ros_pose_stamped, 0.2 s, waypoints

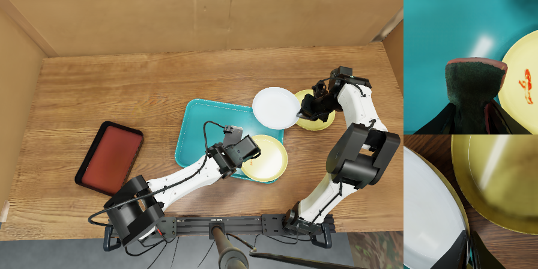R 388 -323 79, 12 31 -94, -40 -86 -33, 3. L 255 -44 92, 47 -11 -87, -25 -97 -1, 30. Camera 35 26 891, 33 3 -94, -2 -100 -4
right_pose: {position: {x: 0.3882, y: -0.3231, z: 0.0786}, orientation: {x: -0.963, y: 0.210, z: -0.027, w: 0.168}}
right_gripper: {position: 0.0031}
left_pose: {position: {x: 0.2546, y: -0.0443, z: 0.0916}, orientation: {x: 0.960, y: -0.123, z: 0.249, w: 0.027}}
left_gripper: {position: 0.0302}

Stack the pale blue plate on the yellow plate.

right_pose: {position: {x: 0.3931, y: -0.3645, z: 0.0879}, orientation: {x: -0.957, y: 0.232, z: -0.043, w: 0.170}}
right_gripper: {position: 0.0000}
left_pose: {position: {x: 0.2546, y: -0.0443, z: 0.0918}, orientation: {x: 0.960, y: -0.123, z: 0.249, w: 0.027}}
left_gripper: {position: 0.0265}
